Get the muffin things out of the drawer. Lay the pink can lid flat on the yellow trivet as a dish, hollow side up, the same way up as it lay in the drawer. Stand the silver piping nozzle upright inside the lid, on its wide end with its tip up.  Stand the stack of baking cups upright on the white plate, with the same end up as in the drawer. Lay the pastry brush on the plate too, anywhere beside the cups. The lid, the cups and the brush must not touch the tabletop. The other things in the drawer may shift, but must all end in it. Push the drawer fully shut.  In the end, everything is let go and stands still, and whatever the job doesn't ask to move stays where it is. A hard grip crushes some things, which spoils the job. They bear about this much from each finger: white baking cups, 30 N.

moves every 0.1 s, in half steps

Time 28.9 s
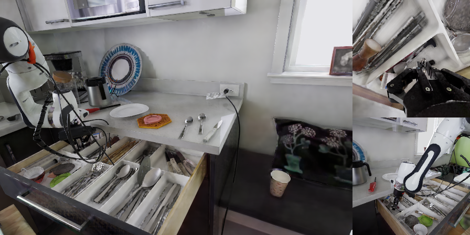C523 R360633474489596524409500460020e376494376

R493388479
R491424480
R491452482
R491470486
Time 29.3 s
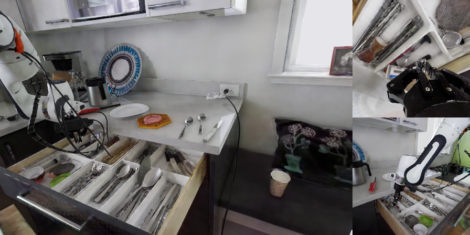C523 R360623472490597524408501460020e374487368

R490472491
R492470494
R492470496
R497476497
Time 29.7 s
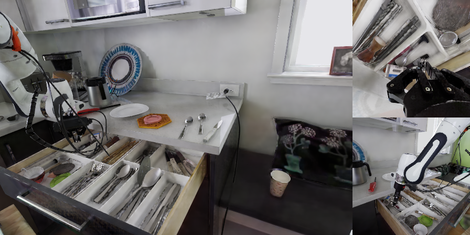C523 R358620471489597523408500460020e373486367

R499486496
R501496497
hold
R501506502
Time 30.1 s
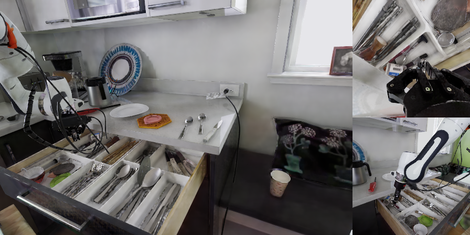C523 R359619471490597523409500459020e373485365

R501506504
R499504504
R498504505
R498504505
R498504505
R498504505
R498504505
R498504505
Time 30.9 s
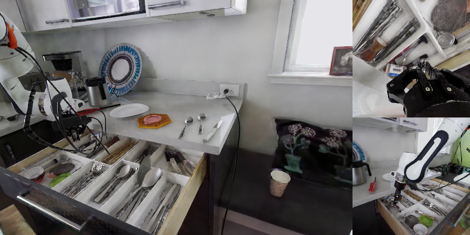C523 R359619470490597523409500459020e373485366

R498502507
R498500507
R498498507
R498498507
R500498506
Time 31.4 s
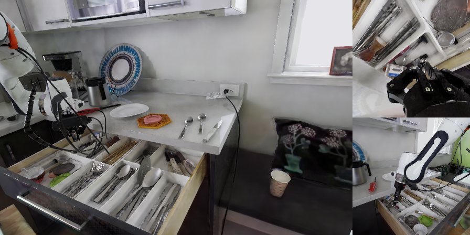C523 R358619471489597523409500459020e373485366

R499500504
hold
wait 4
R499464492501498497490
R498430482
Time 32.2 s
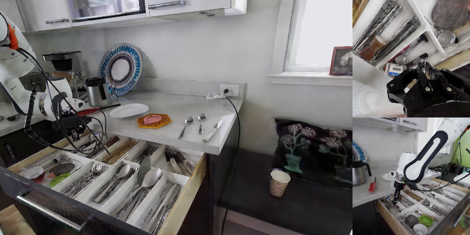C523 R358618472489597524409500459020e373485365

R520382474496488482490
R547348458490480467490
R592340454482466445490
R629346458478456427490
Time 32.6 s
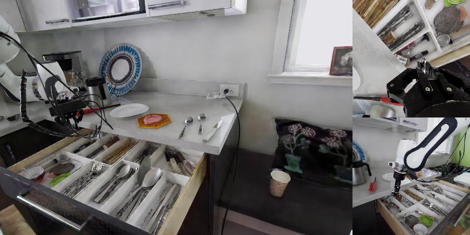C523 R363600470501598521415512448020e369479356

R660370466475452418490
R676392475470450415490
R684414485466450417490
R686426493462452418490
